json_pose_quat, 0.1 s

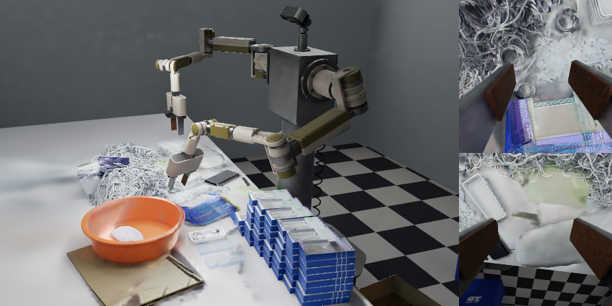R 440 -368 214, 0 1 -100, 14 -99 -1, 78. L 534 -19 94, 18 -43 -88, -93 -37 -1, 58. Camera 948 1738 883, -32 -88 -34, -94 34 0
{"right": {"position": [0.440, -0.368, 0.214], "rotation": [0.003, -0.997, -0.071, 0.002], "gripper": 0.078}, "left": {"position": [0.534, -0.019, 0.094], "rotation": [0.132, 0.804, -0.544, 0.200], "gripper": 0.058}}

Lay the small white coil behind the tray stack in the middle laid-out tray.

{"right": {"rotation": [0.003, -0.997, -0.072, 0.002]}, "left": {"position": [0.536, -0.084, 0.092], "rotation": [0.157, 0.750, -0.613, 0.192], "gripper": 0.057}}
